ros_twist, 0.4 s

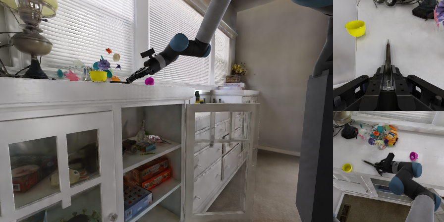R 702 -86 414, 36 77 -52, 91 -42 0, 11. Camera 188 500 352, 48 -87 -11, -87 -49 0

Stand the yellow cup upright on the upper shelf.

twist: {linear: {x: -0.016, y: 0.044, z: 0.059}, angular: {x: -0.03, y: 0.04, z: -0.16}}
gripper: {position: 0.034}
